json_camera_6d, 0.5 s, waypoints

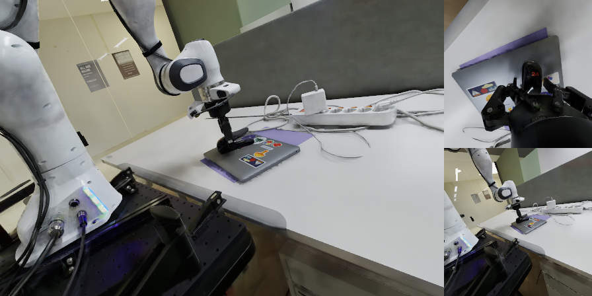R 31 -15 805, 31 88 36, -11 -34 93, 70. Camera 320, -31 -88 -35
{"arm": {"position": [0.031, -0.015, 0.805], "rotation": [-0.945, 0.327, 0.009, -0.109, -0.341, 0.934], "gripper": 0.070}}

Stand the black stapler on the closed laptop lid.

{"arm": {"position": [-0.004, -0.116, 0.765], "rotation": [-0.947, 0.322, 0.008, -0.105, -0.332, 0.938], "gripper": 0.084}}
